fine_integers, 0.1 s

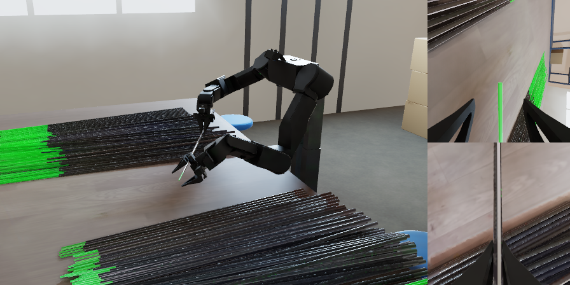R 369 -167 140, 24 44 -87, 88 -47 1, 9. L 615 287 137, 82 -15 -56, 51 -27 82, 60. Camera 987 1688 805, -32 -88 -34, -94 34 0
36941,-16718,13995,-24018,-14512,-6437,908,61508,28739,13723,18930,13088,8663,5974

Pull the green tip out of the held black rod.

36933,-16747,14001,-24020,-14515,-6437,0,61678,28938,13795,18881,13124,8784,2424
